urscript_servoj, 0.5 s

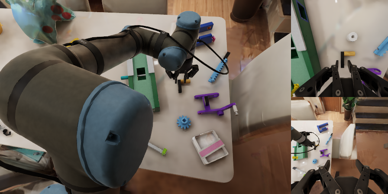R joints -73 -54 -112 -79 83 15, 370 -366 411, 46 -1 -89, 0 -100 1, 88. L joints -107 -118 -94 -62 89 -26, 543 -17 55, -5 -1 -100, 15 -99 1, 35. Camera 84 12 758, 45 15 -88, 16 -98 -8
servoj([-1.2739, -0.9420, -1.9510, -1.3761, 1.4467, 0.2571]) # right
rq_move(0) # right
servoj([-1.8712, -2.0664, -1.6486, -1.0735, 1.5466, -0.4556]) # left
rq_move(152) # left

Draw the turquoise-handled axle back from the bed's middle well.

servoj([-1.8538, -2.0536, -1.6530, -1.0781, 1.5458, -0.3939]) # left
rq_move(151) # left
